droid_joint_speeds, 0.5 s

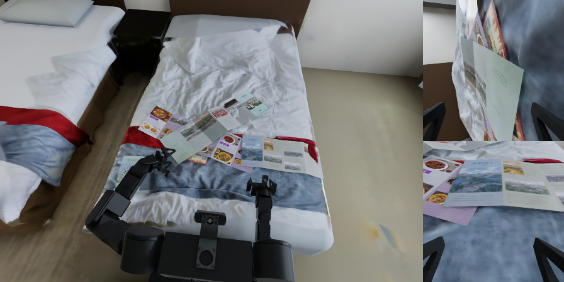R joints 3 6 -2 -112 -6 0 43, 436 -243 54, 92 -2 -40, -1 -100 1, 99. L joints 26 -45 -30 85 -50 -21 32, 523 250 60, 62 -68 -39, -29 27 -92, 94. Camera -101 -2 1152, 57 3 -82, 9 -100 3

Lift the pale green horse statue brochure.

[0.00, 0.00, 0.00, 0.00, 0.00, 0.00, 0.00, 0.01, 0.00, 0.00, 0.00, 0.00, 0.00, 0.00, 0.00, 0.05]
